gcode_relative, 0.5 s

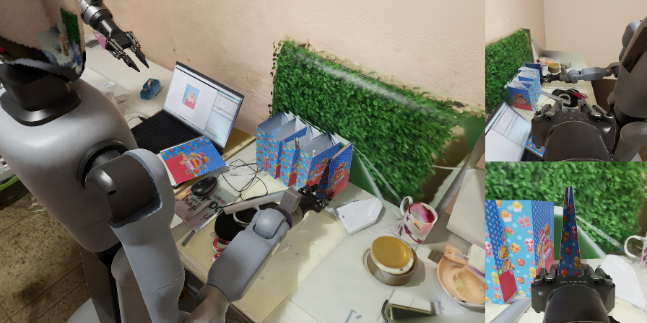R 571 -339 60, 96 -8 -27, -9 -100 1, 45. L 334 209 406, -1 -87 -50, -100 -2 6, 32. Camera -171 -617 957, 53 46 -72, 65 -76 0

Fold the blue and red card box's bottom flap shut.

T1 G91 G1 X1.1 Y0.7 Z-6.5 A0.3 B-0.2 C-0.5 S41.2
T2 G91 G1 X0.0 Y0.0 Z0.0 A0.0 B0.0 C0.0 S32.0
